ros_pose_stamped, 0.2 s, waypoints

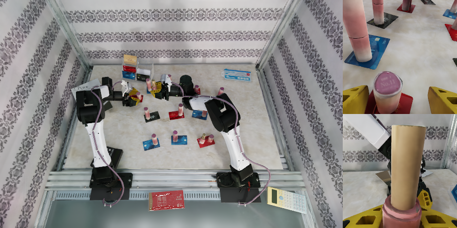R 425 110 163, 9 100 0, 100 -9 0, 23. L 471 214 38, 20 -91 -35, -96 -25 9, 57. Camera -174 0 957, 50 1 -87, 0 -100 -2
right_pose: {position: {x: 0.4254, y: 0.1097, z: 0.1633}, orientation: {x: -0.520, y: -0.478, z: -0.522, w: 0.477}}
right_gripper: {position: 0.0230}
left_pose: {position: {x: 0.4710, y: 0.2144, z: 0.0385}, orientation: {x: 0.665, y: -0.482, z: 0.428, w: 0.378}}
left_gripper: {position: 0.0570}

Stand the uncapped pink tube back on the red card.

right_pose: {position: {x: 0.4255, y: 0.1097, z: 0.1634}, orientation: {x: -0.521, y: -0.478, z: -0.522, w: 0.477}}
right_gripper: {position: 0.0000}
left_pose: {position: {x: 0.4489, y: 0.2073, z: 0.1466}, orientation: {x: 0.660, y: -0.484, z: 0.432, w: 0.380}}
